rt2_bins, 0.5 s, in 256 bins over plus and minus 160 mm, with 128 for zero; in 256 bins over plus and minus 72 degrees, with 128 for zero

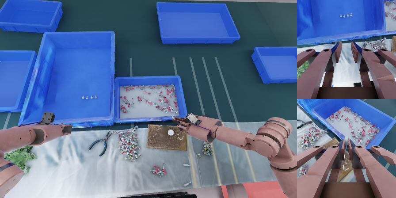R 582 -69 126, 47 43 -77, 69 -73 1, 8. L 555 364 190, 37 -3 -93, -9 -100 0, 25. Camera 388 105 755, 43 -8 -90, -6 -100 6

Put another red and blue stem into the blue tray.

0 202 147 104 150 126 94 255 128 128 128 128 128 128 173
